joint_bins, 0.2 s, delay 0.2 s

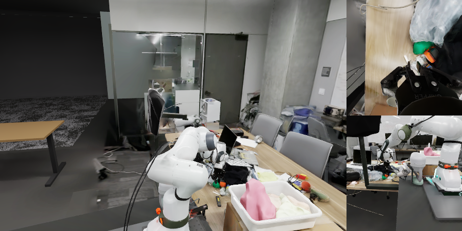R joints 56 76 -15 -63 22 136 116, 502 524 88, -1 1 -100, 98 20 -1, 25. Camera -202 -659 1029, 26 92 -28, 96 -27 0

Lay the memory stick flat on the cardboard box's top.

128 128 128 127 129 128 128 75
